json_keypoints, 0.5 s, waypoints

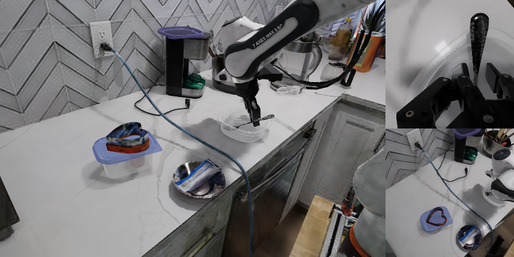R 406 -242 36, -29 -23 -93, -67 75 3, 29. Camera 143 513 470, 48 -70 -53, -80 -60 5
{"arm": {"points": [441.4, -215.0, 147.7, 422.3, -260.4, 35.6, 390.0, -224.1, 36.9]}}

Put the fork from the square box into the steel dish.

{"arm": {"points": [437.7, -215.7, 143.6, 412.5, -251.3, 31.3, 398.9, -236.2, 31.4]}}
